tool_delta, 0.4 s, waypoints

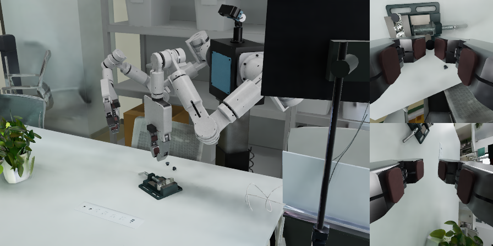R -345 692 1816, 20 51 -84, -23 -81 -54, 38. L -116 751 1611, -1 99 12, -55 -11 83, 21. Camera 885, 0 34 94, 100 0 0

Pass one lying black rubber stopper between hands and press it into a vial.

R500500500500500500499 L488447523515507492501
